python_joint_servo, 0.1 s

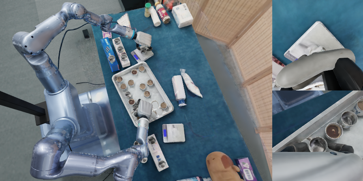R joints 59 -90 -9 -62 -108 48 40, 351 -64 27, -50 28 -82, 49 87 0, 46, tips -12 96 117, -26 135 141, -31 77 83, -45 60 77, -63 68 61. L joints -51 -83 0 -46 97 33 -25, 519 311 41, -12 -23 -97, 90 -44 0, 39, tips 13 93 120, 28 129 139, 32 74 89, 50 64 80, 65 80 68. Camera 286 -269 1062, 9 29 -95, 95 -30 0
right.servo_j([1.025, -1.572, -0.152, -1.079, -1.892, 0.841, 0.703])
right.gripper.move(0.046)
right.move_thumb(-0.012, 0.096, 0.117)
right.move_index(-0.026, 0.135, 0.141)
right.move_middle(-0.031, 0.077, 0.083)
right.move_ring(-0.045, 0.060, 0.077)
right.move_little(-0.063, 0.068, 0.061)
left.servo_j([-0.893, -1.454, -0.003, -0.808, 1.692, 0.573, -0.430])
left.gripper.move(0.039)
left.move_thumb(0.013, 0.093, 0.120)
left.move_index(0.028, 0.129, 0.139)
left.move_middle(0.032, 0.074, 0.089)
left.move_ring(0.050, 0.064, 0.080)
left.move_little(0.065, 0.080, 0.068)

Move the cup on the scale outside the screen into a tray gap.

right.servo_j([1.025, -1.572, -0.153, -1.076, -1.894, 0.845, 0.706])
right.gripper.move(0.054)
left.servo_j([-0.891, -1.454, -0.003, -0.807, 1.692, 0.574, -0.432])
left.gripper.move(0.022)
